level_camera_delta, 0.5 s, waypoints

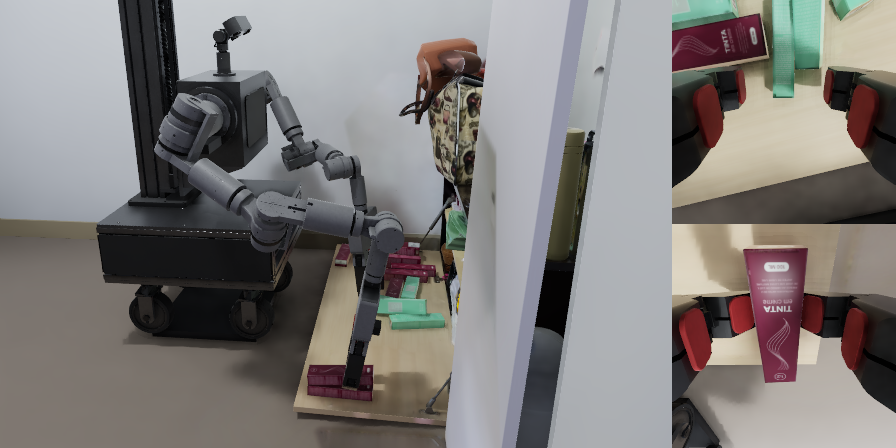R 38 920 1326, -18 98 2, -11 0 -99, 25. L 124 913 1818, 14 99 -6, -42 0 -91, 106. Camera 973, 0 34 94, 100 0 0

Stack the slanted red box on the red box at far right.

R500500500500500500529 L499525500500500500458
